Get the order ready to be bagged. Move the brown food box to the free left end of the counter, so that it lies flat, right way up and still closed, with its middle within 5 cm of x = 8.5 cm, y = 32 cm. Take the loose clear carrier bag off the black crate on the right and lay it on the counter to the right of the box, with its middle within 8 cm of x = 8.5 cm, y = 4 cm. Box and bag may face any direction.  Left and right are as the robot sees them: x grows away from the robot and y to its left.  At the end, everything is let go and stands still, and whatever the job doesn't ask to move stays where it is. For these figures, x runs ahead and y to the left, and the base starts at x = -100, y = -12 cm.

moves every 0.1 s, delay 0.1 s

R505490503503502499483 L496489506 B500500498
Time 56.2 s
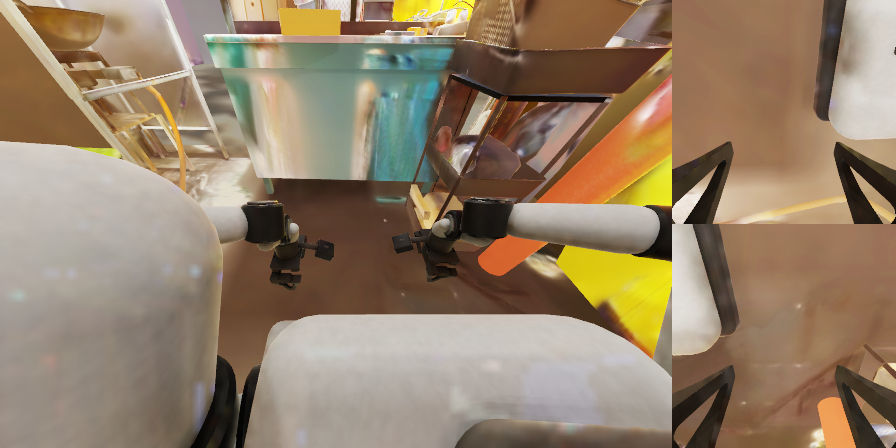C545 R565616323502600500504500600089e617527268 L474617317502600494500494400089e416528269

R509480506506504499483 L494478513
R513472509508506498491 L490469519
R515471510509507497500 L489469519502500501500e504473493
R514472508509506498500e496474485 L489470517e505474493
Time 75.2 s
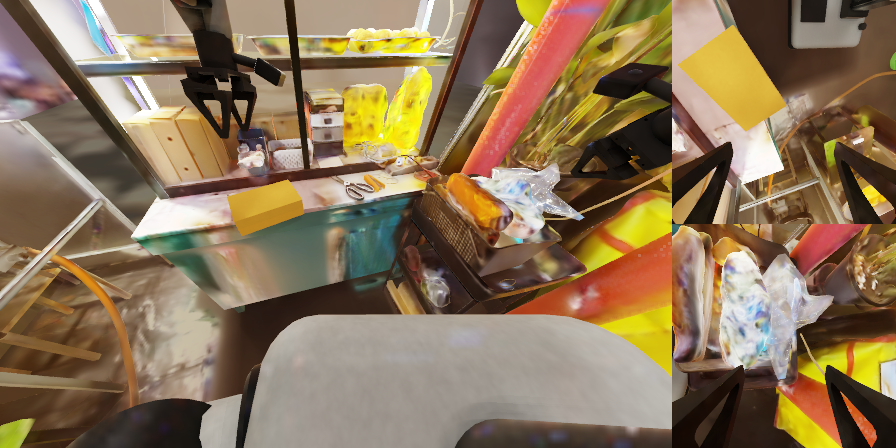C545 R618542329523580556588459523071e608501222 L451544350495596474497474404089e459484273

L511565489489508505500e479516517
L514560490492509505500e478518516
L517552493495511505500e477519515
L518543498500512505500e477520514
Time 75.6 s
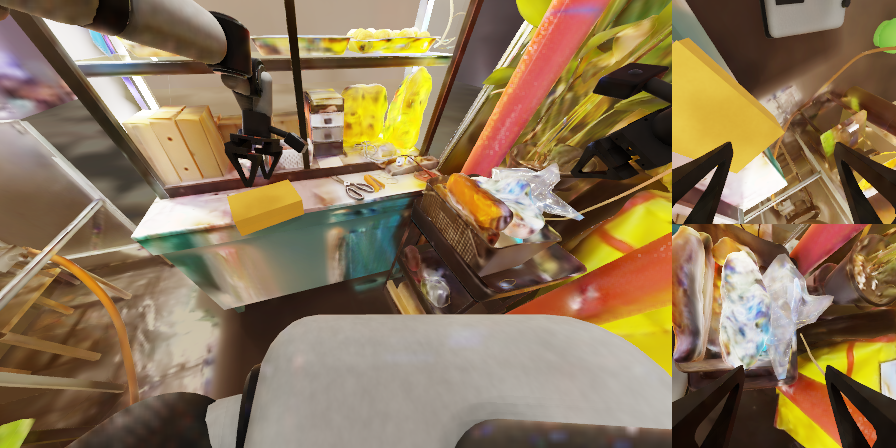C545 R618542329523580556588459523071e608501222 L457568347482592464487462409089e451491279

L520535503505512504500e478520511
L520526508508512502500e478520509
L521517513511511501500e479520508
L520509516514509501500e481519506
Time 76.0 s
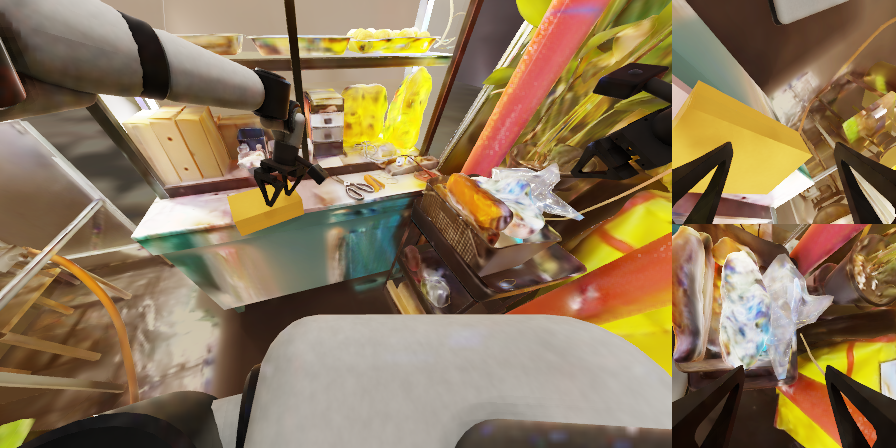C545 R618542329523580556588459523071e608501222 L467579350472594479471471409089e443499283

L519503517515508500500e482518504
L516496518515506499500e484516502
L512493518514504498500e486514501
L510492515513503498500e489511500
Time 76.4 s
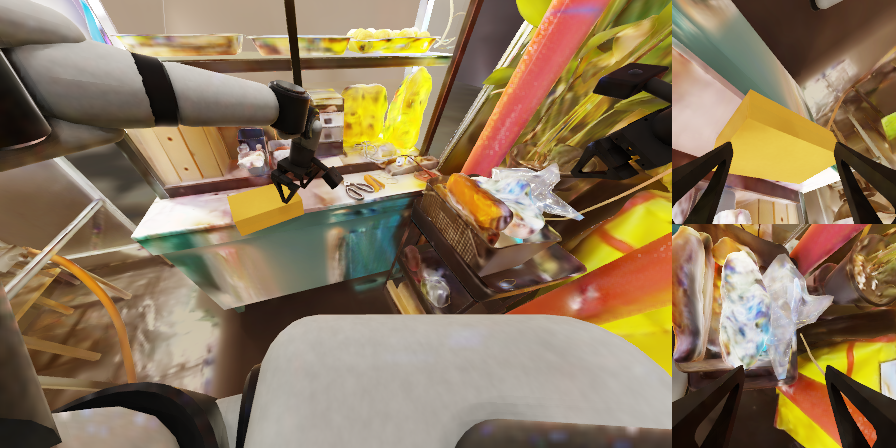C545 R618542329523580556588459523071e608501222 L474578357471596503462491408089e437506285

L507493511510502499500e492507500
L504495507506501499500e495504500
L500496504e498501500
L499498502
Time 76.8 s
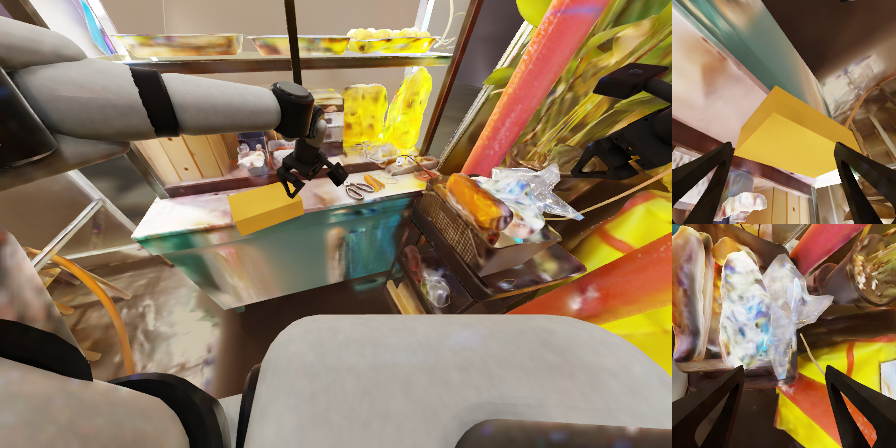C545 R618542329523580556588459523071e608501222 L476576360472595512460500408089e434509285

L499498502
L500498502
L500498502
L500498502
L500498502
L500498501
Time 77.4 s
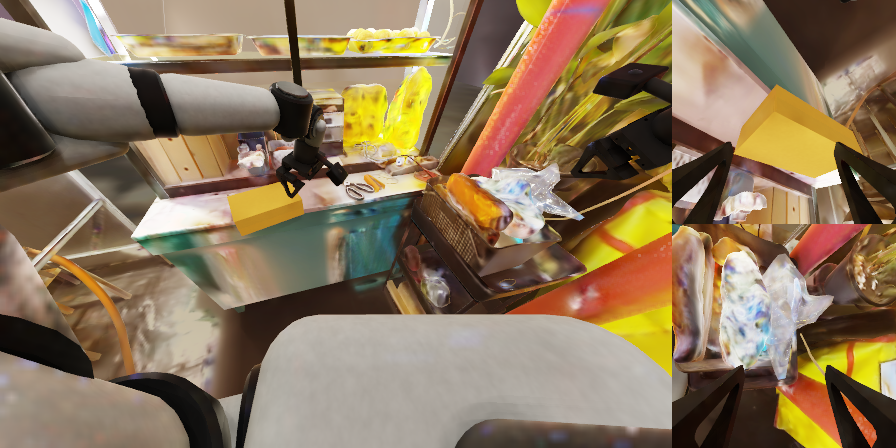C545 R618542329523580556588459523071e608501222 L476576360473595512460500408089e434509285

L499498501
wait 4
L498512500499501500500
L496525501499502500500
L494535500498502500500
L492538498498502501500
L492537499499503500500e502508505
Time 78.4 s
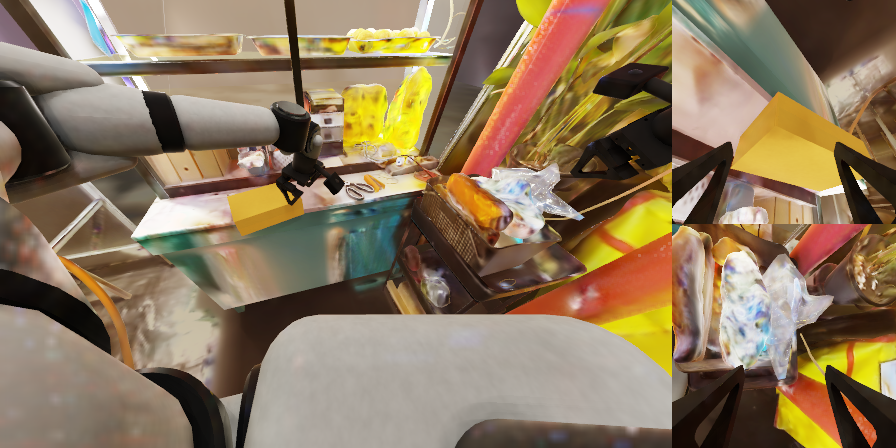C545 R618542329523580556588459523071e608501222 L474587362473595514458501409089e433513286

L492536500498503500500e502508505
L483523505
L477513509499502500500
L469504511
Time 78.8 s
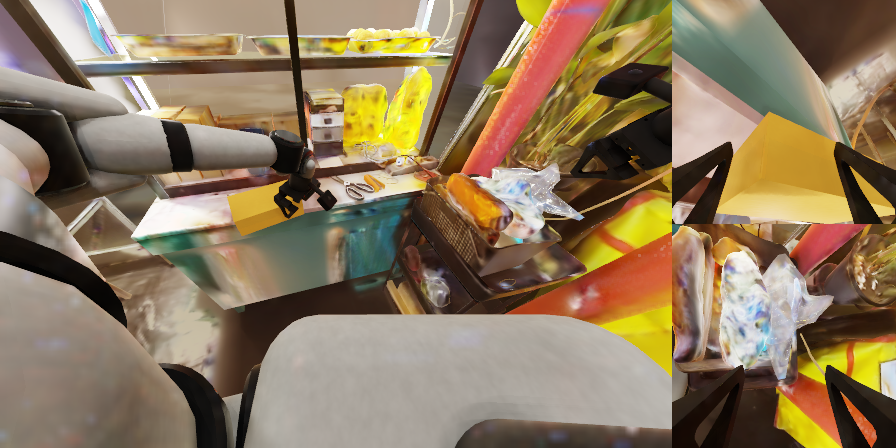C545 R618542329523580556588459523071e608501222 L469598363474596513454500411089e432516287

L464500511500501500500
L461498509500502501500
L461499505500503501500
L462499501500503500500
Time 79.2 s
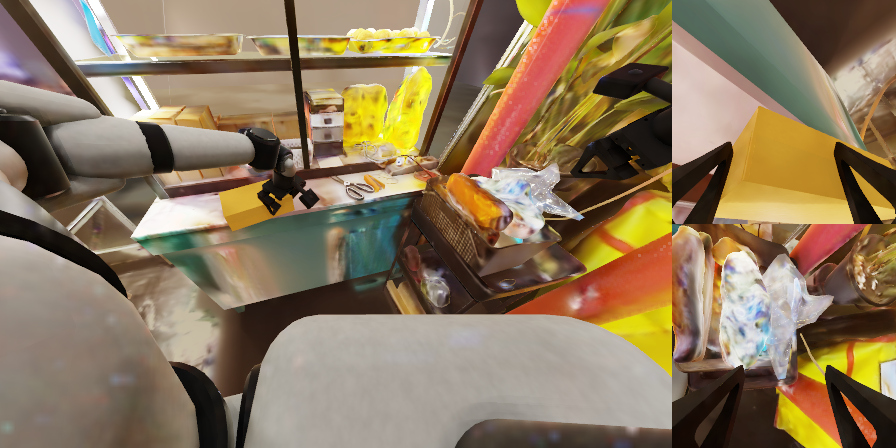C545 R618542329523580556588459523071e608501222 L455598367474596515450500413089e429516284

L461499500500503500500
L460499498500503501500
L460500496500504501500
L461499495500504500500
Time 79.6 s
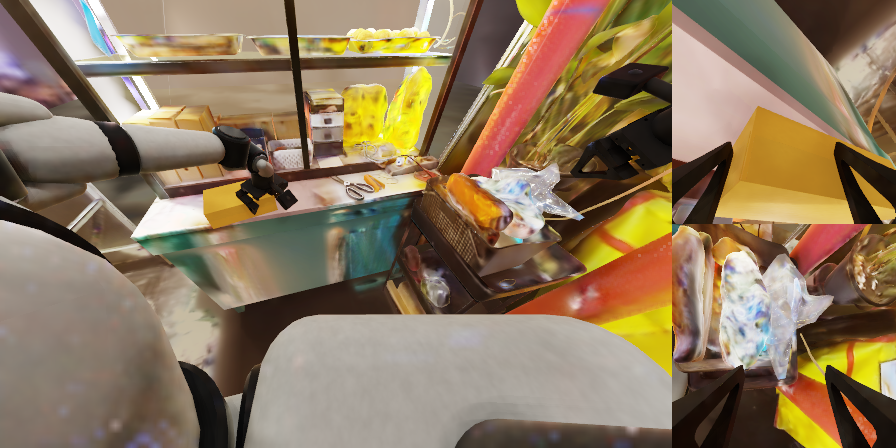C545 R618542329523580556588459523071e608501222 L443598367475596516445500416089e426516279

L461499495499503500500
L460499494499503501500
L462499494500504501500
L462500494500503500500
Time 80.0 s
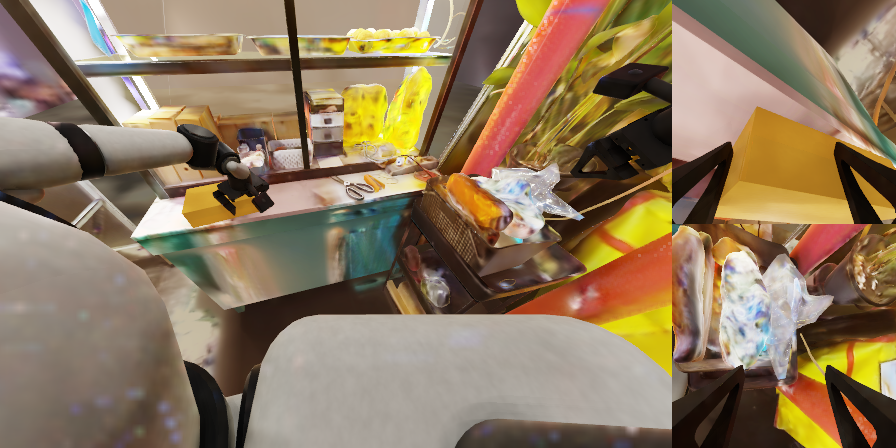C545 R618542329523580556588459523071e608501222 L427598365477596518438500421089e423515275

L461499495500503500500
L460499495
L462499494499501501500
L463500494
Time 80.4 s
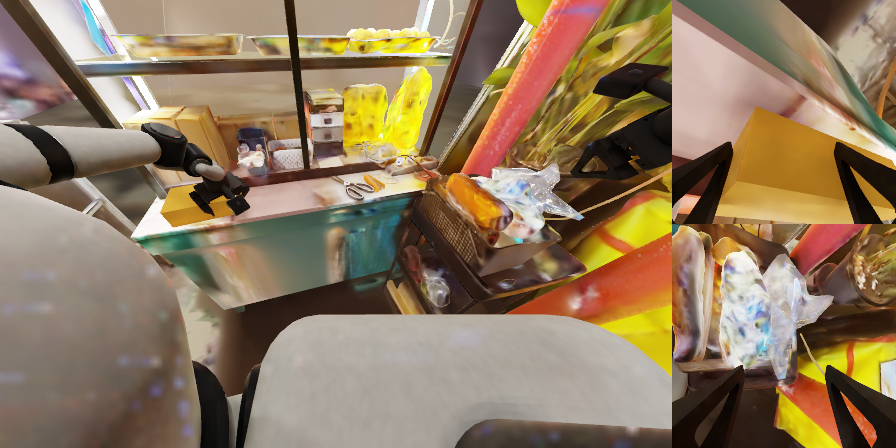C545 R618542329523580556588459523071e608501223 L413598364477595519435500424089e421516273

L464500494
L469500494
L474500493
L494495488
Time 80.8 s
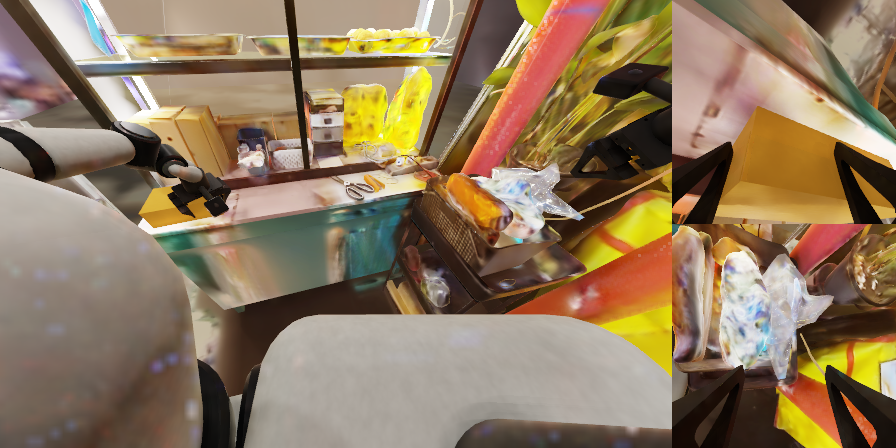C545 R618542329523580556588459523071e608501223 L401598362477595519435500424089e420516271

L511490482
L514480478
L508469481
L499463482
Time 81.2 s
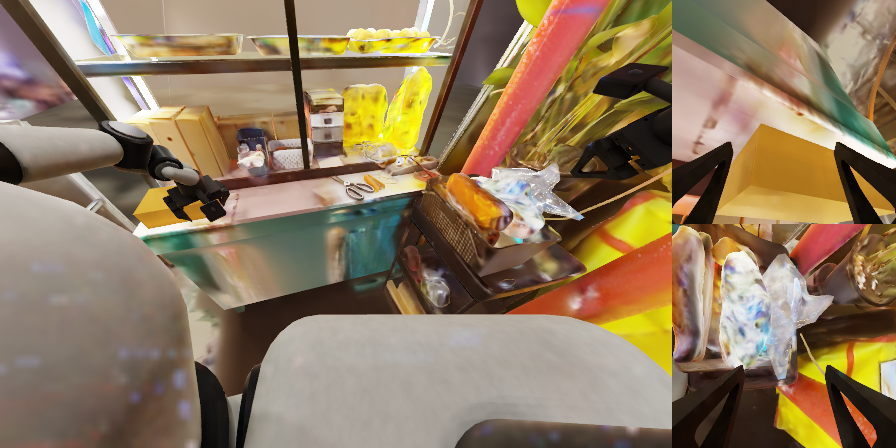C545 R618542329523580556588459523071e608501223 L405592355478596519435500424089e419512264

L498465481
L500467480
L501468480
L500467480
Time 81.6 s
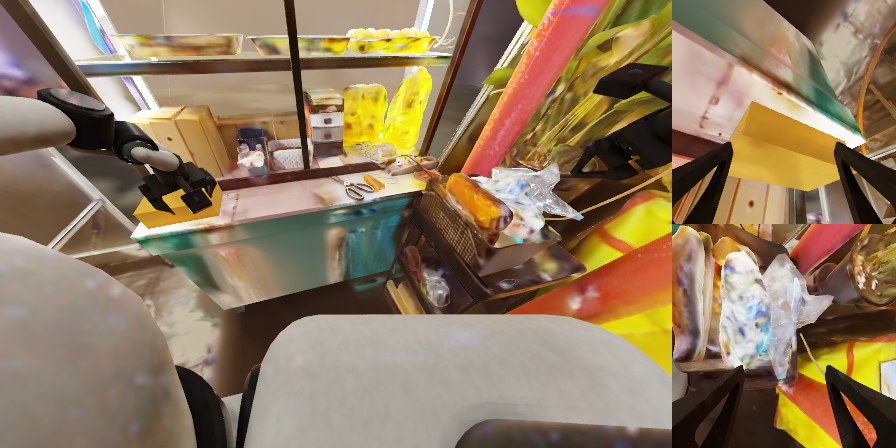C545 R618542329523580556588459523071e608501223 L404580348477595519436500424089e419506255

L501467480
L501467480
L501468480
L500480487
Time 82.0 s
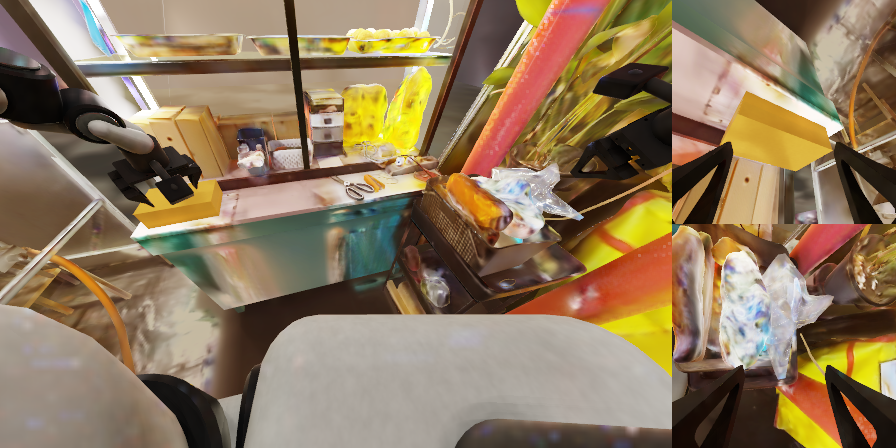C545 R618542329523580556588459523071e608501223 L405567341477595519436500423089e420502247

L500492495
L502499498
L502499498
L502499498
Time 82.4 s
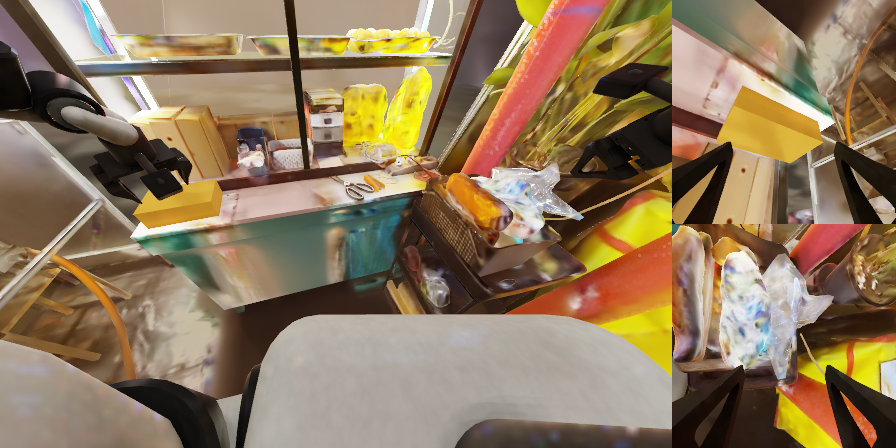C545 R618542329523580556588459523071e608501223 L404565339476595520436500423089e420502244

L502500498
L502500499
hold
hold
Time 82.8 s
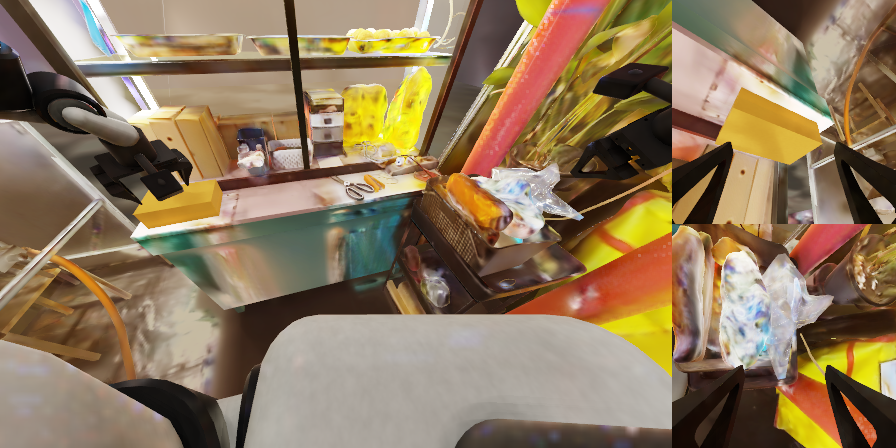C545 R618542329523580556588459523071e608501223 L404565339476595519436499423089e420502244

hold
R506511499497502499500
R511523498494505498500
R513533497491506498500
R512532498490506498500
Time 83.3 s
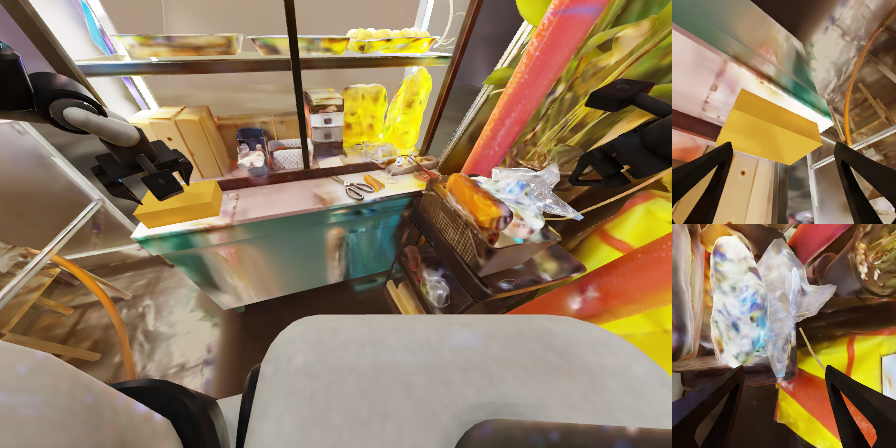C545 R622549329527582550588458521071e609500226 L404565339476595519436499423089e420502244

R513532499491505498500
R512533500492505499500
R511530502495504500500
R508524506497501500500
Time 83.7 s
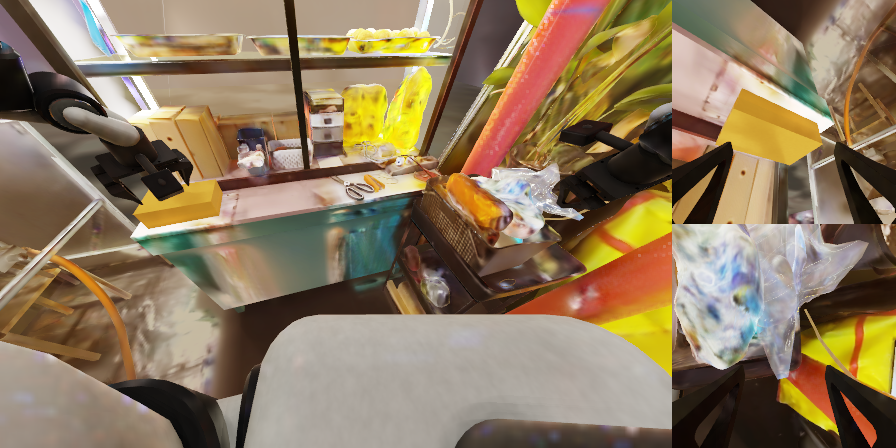C545 R626560328532586539589458520071e610500232 L404565339476595519436499423089e420502244

R507519506
R504510504
R504508503
R504508505
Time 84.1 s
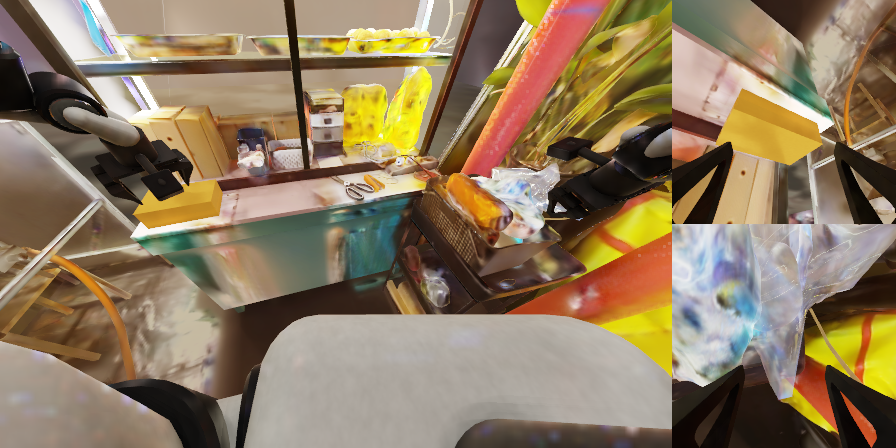C545 R629567330532587538589459520071e611501237 L404565339476595519436499423089e420502244

R504509504
R503507503
R503505503
R503505503
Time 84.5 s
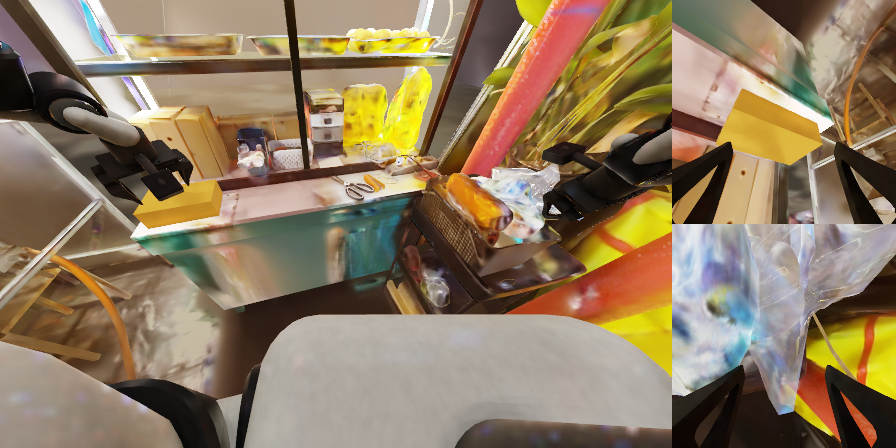C545 R630571331531587537589459520071e611501238 L404565339476595519436499423089e420502244

R503504503
R503503503
R503504502
R502503502
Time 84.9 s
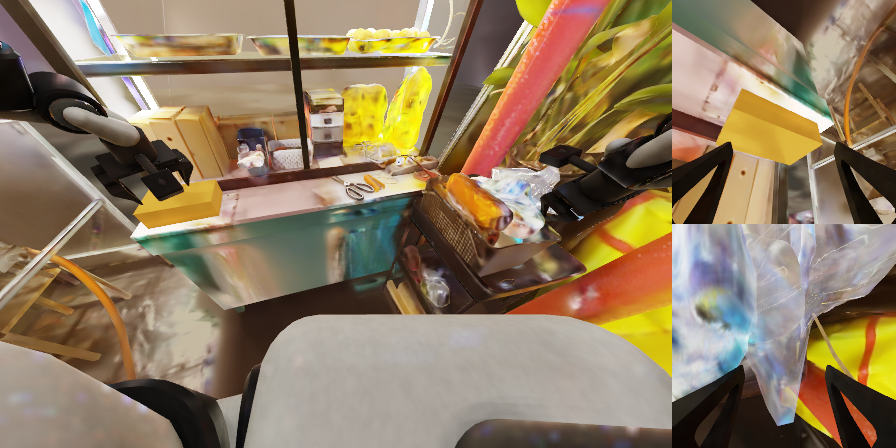C545 R631572332532587537589459520071e612502239 L404565339476595519436499423089e420502244

R501502501
hold
hold
hold
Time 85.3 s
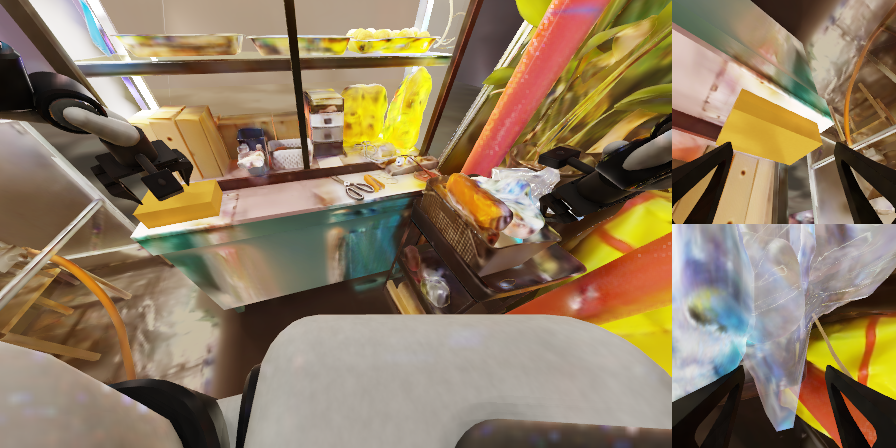C545 R631573332532587537589459520071e612502240 L404565339476595519436499423089e420502244

R500500500500501499495
R500499500500501499495
R499499500500500500492
R501499500500500500492
R501498500500500500492
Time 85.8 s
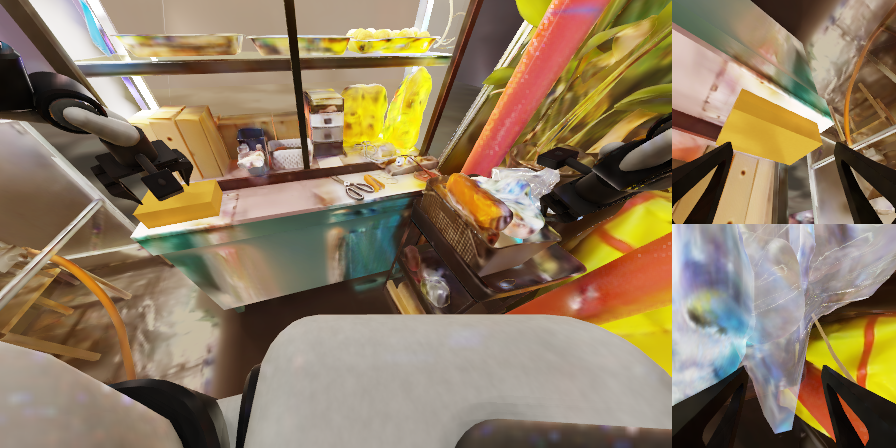C545 R631573333533587537589458520061e612502240 L404565339476595519436499423089e420502244

R501498500500500500492
R501498500500500500492
R501498500500500500495
R501498500500500500495
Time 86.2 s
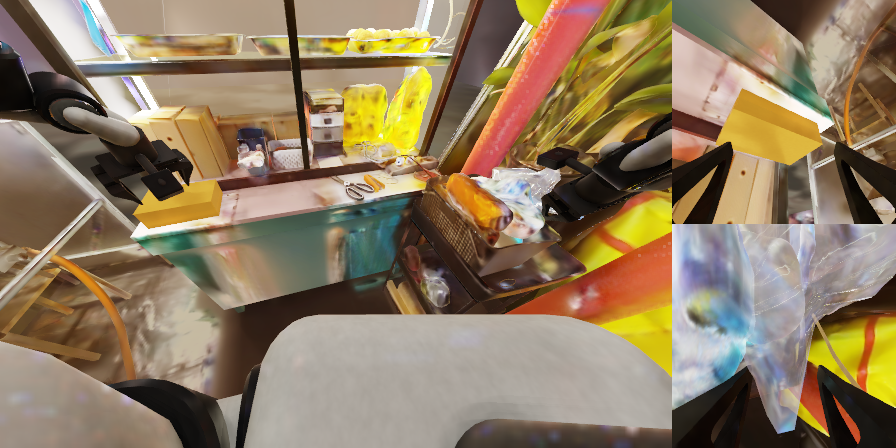C545 R631573333533587537589458520057e612502240 L404565339476595519436499423089e420502244

R500498500500500500506
R500498500
hold
R500498500
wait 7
R504486501
R509474502
R508463503
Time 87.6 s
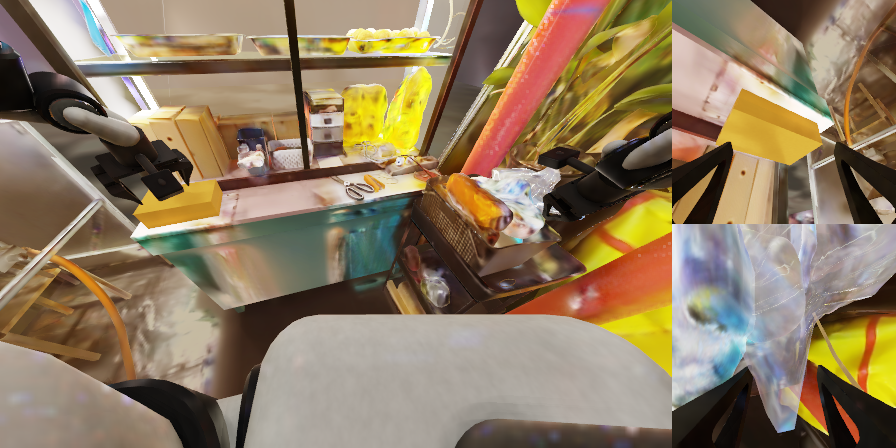C545 R632570333532588536589459521057e611501239 L404565339476595519436499423089e420502244

R503461502
R496462501
R494462501501499499500
R481470505501494500500
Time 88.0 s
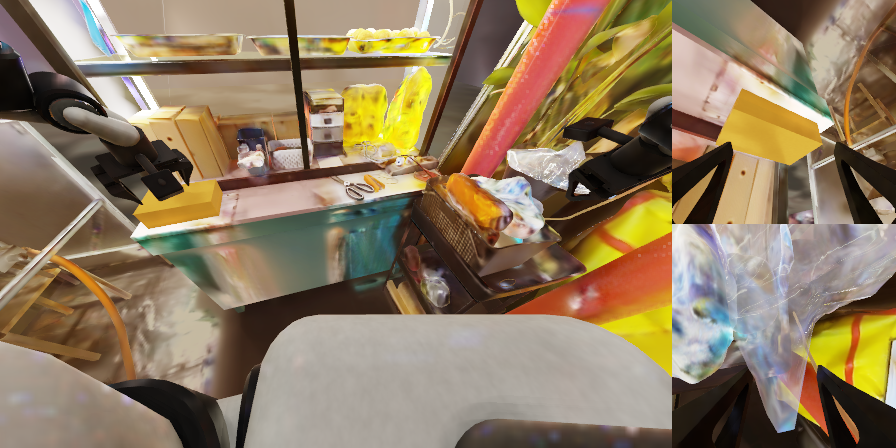C545 R632556333532587537589459520057e610499237 L404565339476595519436499423089e420502244

R472478506500491500500
R464489507500488500500
R464493508501487499500
R464497508500487499500
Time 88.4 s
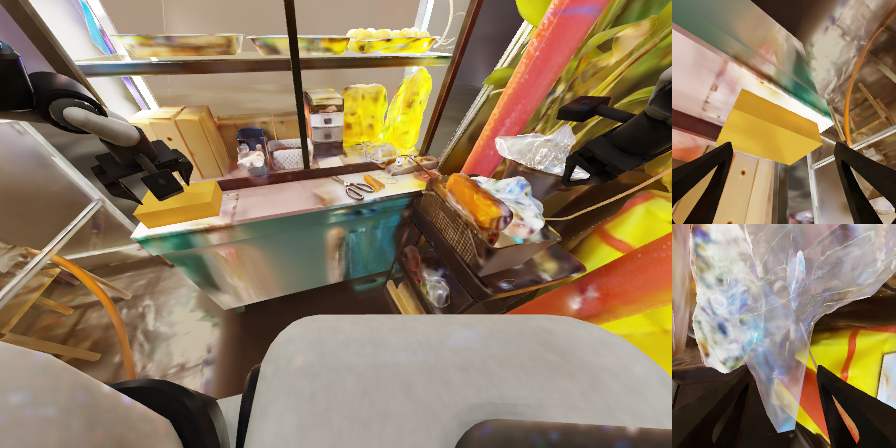C545 R620550335527587541585459532056e610498237 L404565339476595519436499423089e420502244

R463498508500487500500
R462499508500487500500
R463498507500487500500
R463498507500487500500
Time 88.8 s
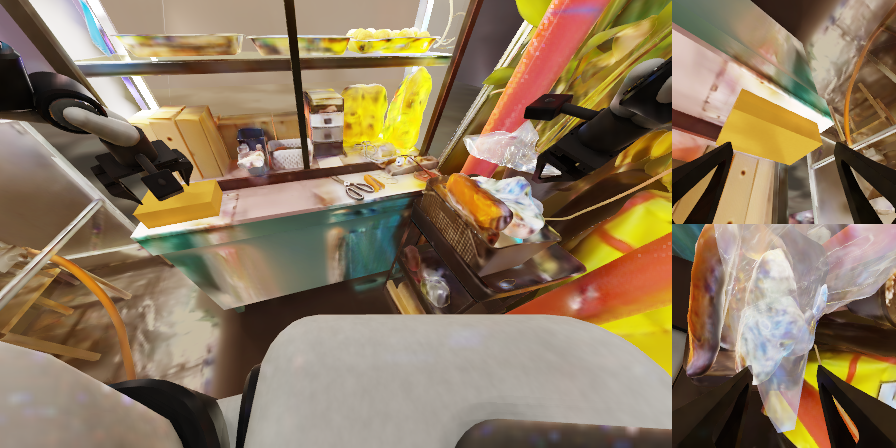C545 R606550338519587545578459546056e609497238 L404565339476595519436499423089e420502244

R463498507501487500500
R463498507501486499500
R463499507500486499500
R463499507500487500500
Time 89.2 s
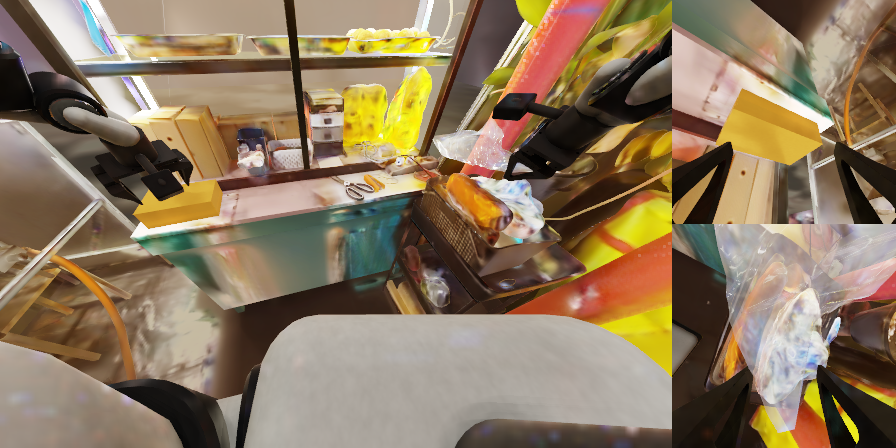C545 R593550340512587548570458558056e609497240 L404565339476595519436499423089e420502244

R462499508500487500500
R462499508500487500500
R461499508500487500500
R462500508500487500500
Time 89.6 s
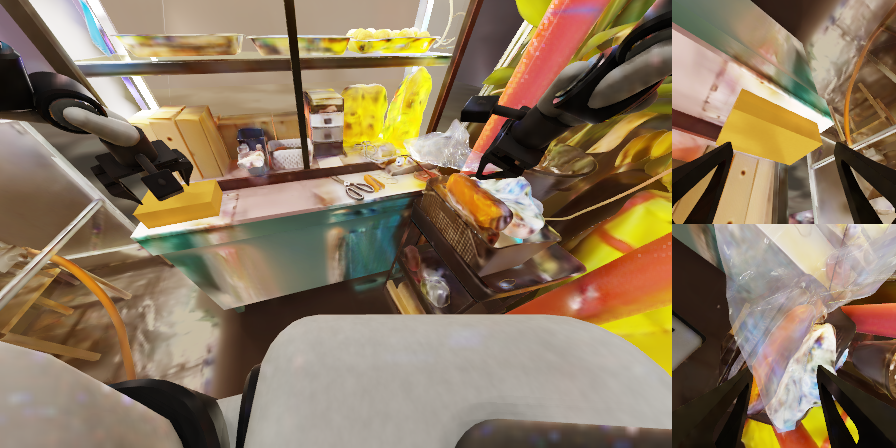C545 R577551343502587549558459570056e607496245 L404565339476595519436499423089e420502244

R462502509500487500500
R463504509500487500500
R463505509500487499500
R463505509500487500500
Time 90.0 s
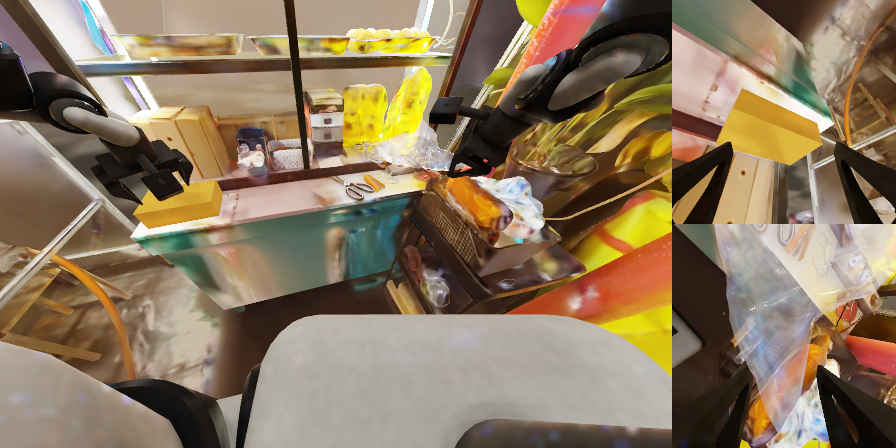C545 R563552347495587549545458579056e606495252 L404565339476595519436499423089e420502244

R462506509500487500500
R464507510500488500500
R464508511500488500500
R465508512500489500500
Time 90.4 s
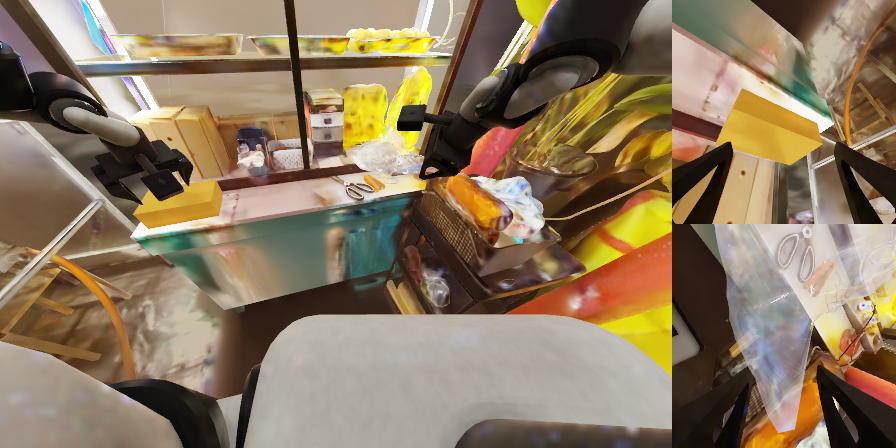C545 R549555350486587548531458585056e604495261 L404565339476595519436499423089e420502244

R465509511499489500500
R465510511499489500500e494509530
R466511512500489500500e493510530
R467514511499489500500
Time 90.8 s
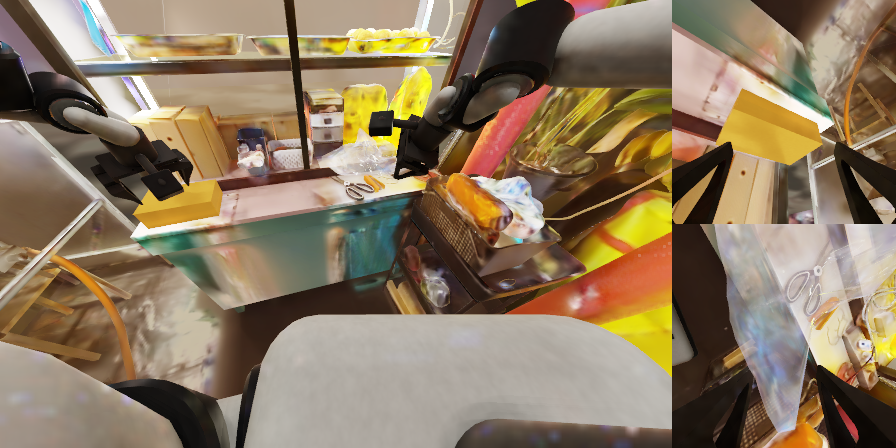C545 R535558355479586546518457589056e600498272 L404565339476595519436499423089e420502244

R467515511499490500500
R467515512499490500500
R467515512499489501500
R468515512500490500500
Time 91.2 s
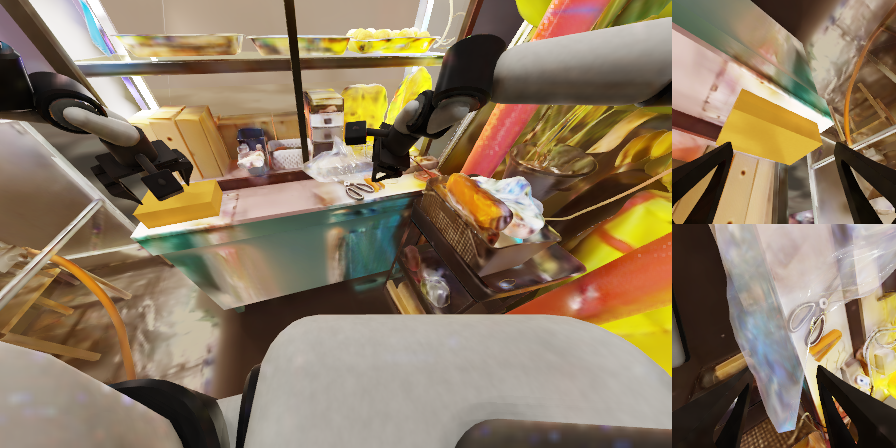C545 R523564360473587542505458591056e595502282 L404565339476595519436499423089e420502244

R468515512500490500500
R466515511499489500500
R468515512499490500500
R468515512499490500500
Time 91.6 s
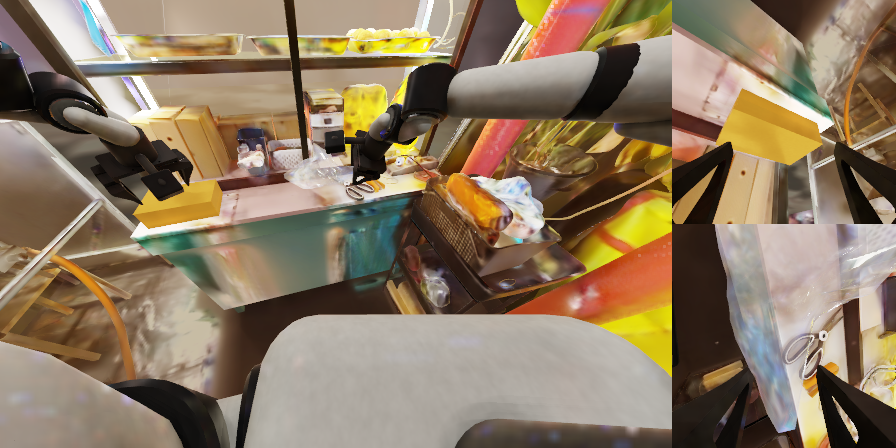C545 R511570366468587538493458590056e589507291 L404565339476595519436499423089e420502244

R467515511499489500500
R467515511500490500500
R467515511500490501500
R466515510499489501500e480519519
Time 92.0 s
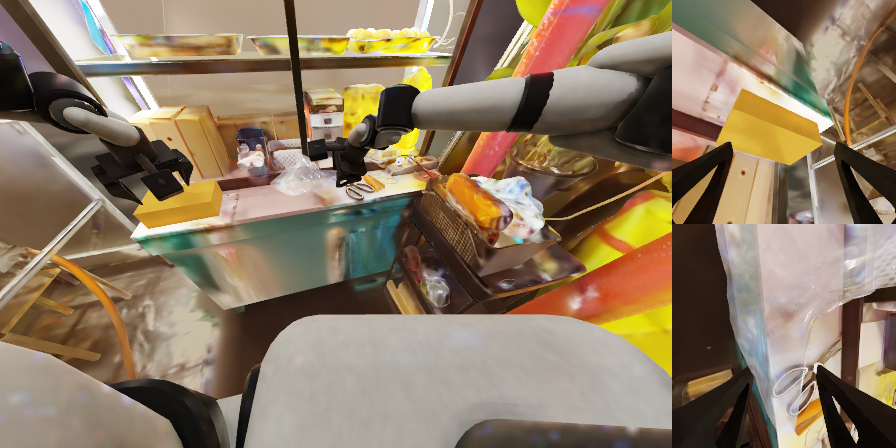C545 R499576371463587533481458589056e581512299 L404565339476595519436499423089e420502244

R467514511499490500500
R467516511499491500500
R467517510500491501500
R469518511500493501500
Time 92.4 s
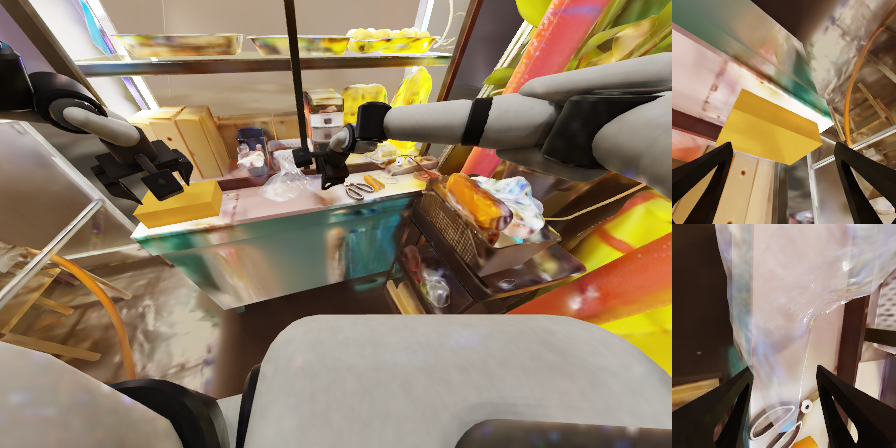C545 R487583377459587528470458585056e572520305 L404565339476595519436499423089e420502244

R472521511499495500500
R475521509499497500500
R478518506
R483515505
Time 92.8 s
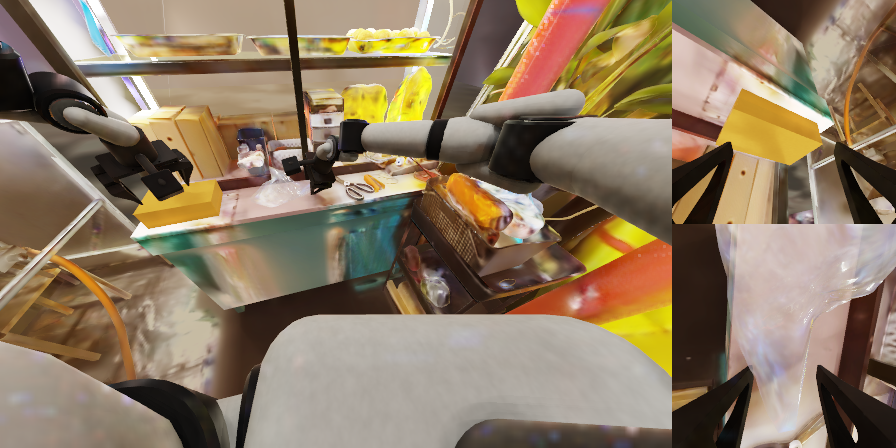C545 R479591381458587526466458584056e563526309 L404565339476595519436499423089e420502244

R490507503
R492506503
R492506504
R492507503
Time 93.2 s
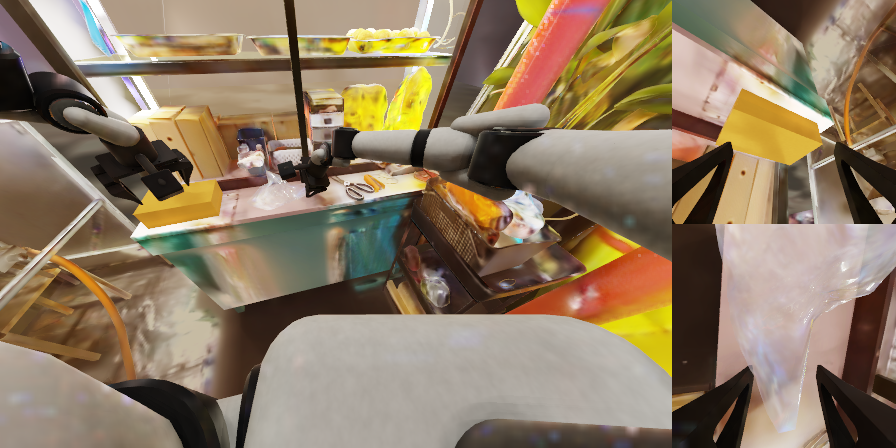C545 R476595384458587527466458584056e559529310 L404565339476595519436499423089e420502244

R491506501
R493503502
R495503501
R495503501
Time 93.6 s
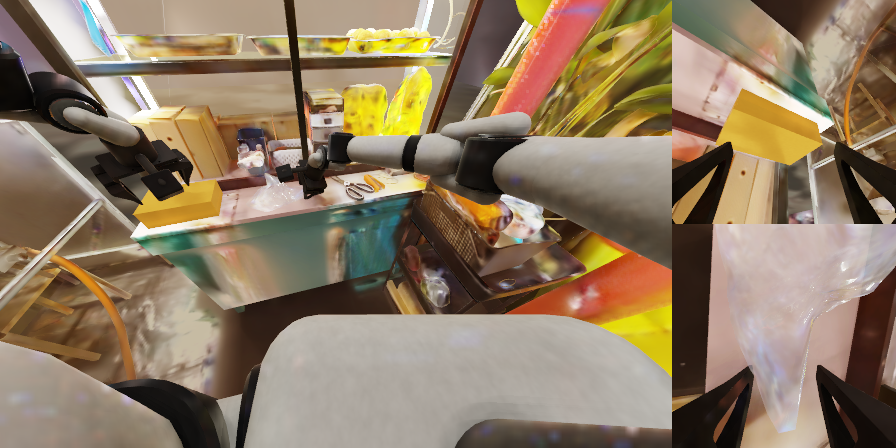C545 R474597384458587526466458584055e556531310 L404565339476595519436499423089e420502244

R495503501
R495502501
R496502501
R497500500
